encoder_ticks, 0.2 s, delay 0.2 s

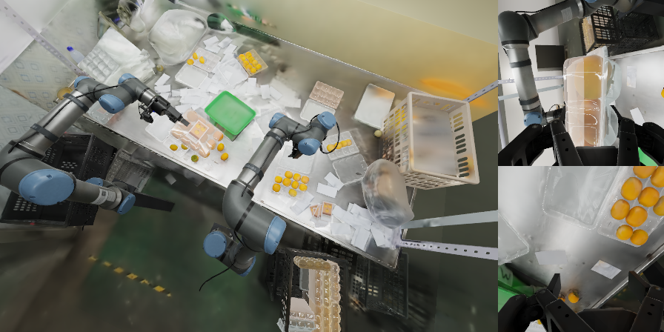R joints -100 -115 -70 -97 106 50, 596 -523 241, -16 30 -94, -89 -46 0, 88. L joints -92 -91 -95 -103 23 200, 445 -41 414, -17 -92 -37, 7 36 -93, 56. Camera 147 -480 1223, 27 11 -96, 38 -92 0
913,735,1252,947,3249,2620,88,996,1008,964,880,2305,4321,56

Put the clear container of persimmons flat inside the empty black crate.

913,735,1252,947,3249,2620,88,1187,1012,982,827,2345,4369,44
